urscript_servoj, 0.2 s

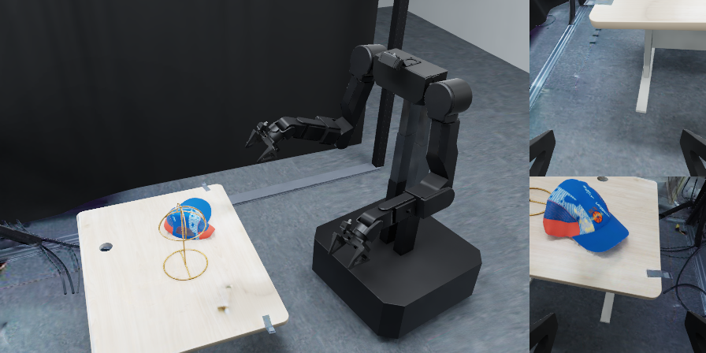R joints -10 11 -2 -104 -2 0 56, 608 -286 194, 84 -12 -52, -5 -99 14, 99. L joints 5 -8 1 85 -1 0 -34, 603 275 61, 83 10 -54, 2 -99 -15, 99. Torso joints 111. Base. Camera 1525 1248 1302, -44 -70 -56, -85 53 0
servoj([-0.1732, 0.1884, -0.0377, -1.8068, -0.0375, 0.0017, 0.9752]) # right
rq_move(2) # right
servoj([0.0902, -0.1412, 0.0128, 1.4905, -0.0097, -0.0051, -0.5931]) # left
rq_move(1) # left
set_torso([0.111])
set_base([0.000, 0.000, 0.0000])

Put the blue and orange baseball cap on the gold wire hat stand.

rq_move(2) # left
set_base([0.010, -0.003, 0.0196])
